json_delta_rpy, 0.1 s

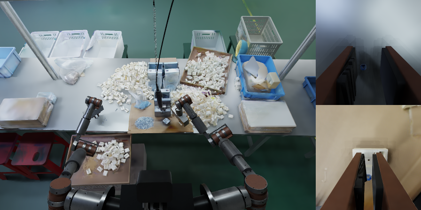R 589 -183 37, 12 -16 -98, -84 -55 -1, 6. L 670 496 15, 16 13 -98, 67 -74 1, 19. Camera -118 -21 1311, 56 1 -83, -1 -100 -2

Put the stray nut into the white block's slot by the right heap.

{"right": {"position": {"x": 1.5, "y": -2.3, "z": -0.5}}, "left": {"grip": 0.26}}
